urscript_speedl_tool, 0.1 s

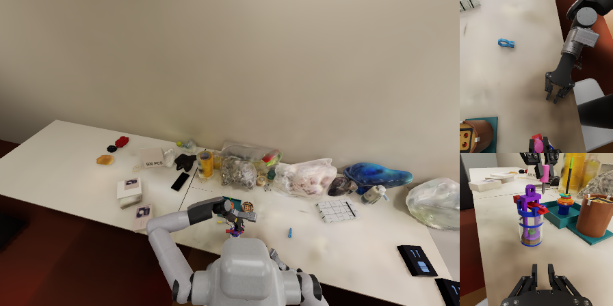R 181 1219 270, -73 26 64, 66 0 75, 16. L 100 1092 343, 47 87 -13, -27 0 -96, 13. Camera 1269, 2 76 65, 100 -2 0

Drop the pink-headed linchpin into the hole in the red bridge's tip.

speedl(in_tool([-0.008, 0.008, -0.008, 0.03, -0.03, -0.04]), a=5) # right
rq_move(200) # right
speedl(in_tool([-0.014, 0.013, 0.033, -0.04, 0.02, -0.01]), a=5) # left
rq_move(255) # left
